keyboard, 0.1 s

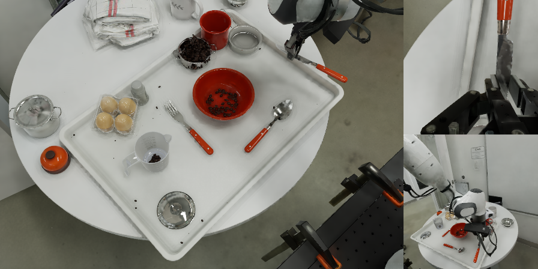R 248 736 627, -1 100 0, -60 -1 -80, 17. Camera 828, 0 89 46, 100 0 0

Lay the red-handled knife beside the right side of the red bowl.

> a13 k1 e1 j1 x16
